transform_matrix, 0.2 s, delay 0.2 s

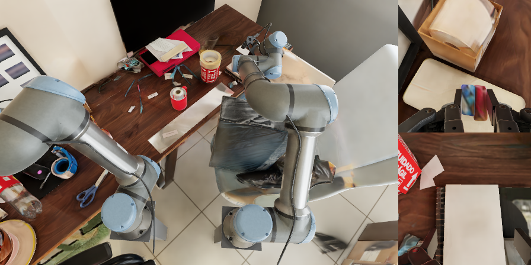R 835 -229 64, 30 36 -88, 76 -65 0, 87. L 413 641 61, 47 -22 -85, -42 -91 0, 29. Camera -95 -39 1032, 46 2 -89, 7 -100 2
right matrix: 0.571 0.763 0.302 0.835 0.672 -0.646 0.363 -0.229 0.472 -0.004 -0.882 0.064; gripper: 0.087
left matrix: 0.773 -0.421 0.475 0.413 -0.359 -0.907 -0.221 0.641 0.523 0.000 -0.852 0.061; gripper: 0.029

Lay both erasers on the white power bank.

right matrix: 0.572 0.763 0.301 0.842 0.672 -0.646 0.363 -0.219 0.471 -0.006 -0.882 0.042
left matrix: 0.774 -0.420 0.474 0.412 -0.357 -0.908 -0.221 0.642 0.523 0.002 -0.852 0.041; gripper: 0.000
